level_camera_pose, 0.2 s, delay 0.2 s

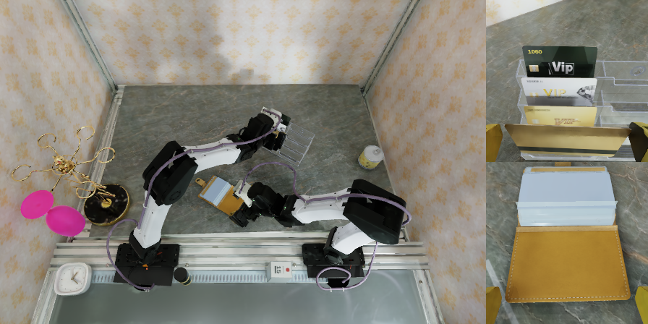R 10 927 362, -59 71 39, 54 0 84, 92. L 121 832 614, 45 52 72, 85 0 -53, 84. Camera 960, 2 87 49, 100 -2 0
R502732340441571539554500584092 L530708404545552572585500447084

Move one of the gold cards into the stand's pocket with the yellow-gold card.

R501731342438568539553500585093 L530704408546546576586501448074
